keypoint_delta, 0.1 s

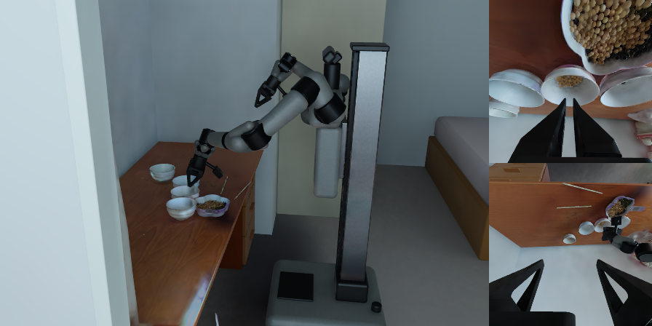R 59 471 2045, -57 82 1, -11 -7 -99, 89. L -221 754 1819, -37 93 2, -2 1 -100, 11. Camera 845, 0 34 94, 100 0 0

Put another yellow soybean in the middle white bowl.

L519499484500500517508501507
